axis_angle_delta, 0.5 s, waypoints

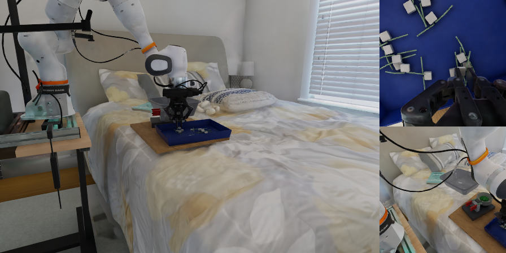R 516 -268 62, 1 -2 -100, -93 36 -2, 16. Camera 164 -1309 344, 35 90 -25, 93 -36 0

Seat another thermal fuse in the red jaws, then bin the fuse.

position: -0.8 0.4 5.5; rotation: 0.03 -0.03 -1.00 30.9; gripper: 0.0
